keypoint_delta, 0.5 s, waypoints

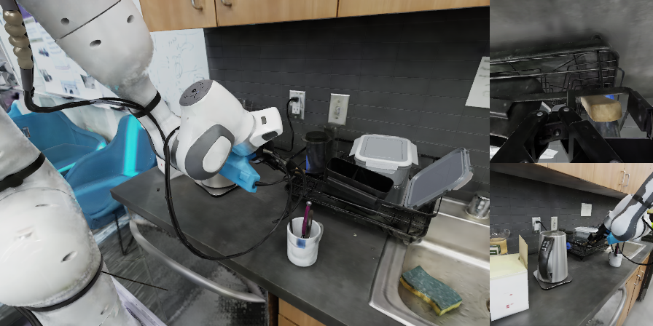R 81 350 606, 51 75 42, -64 0 77, 57. Camera 500, -3 47 88, 100 6 0

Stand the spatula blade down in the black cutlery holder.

R500499499472500533528500466
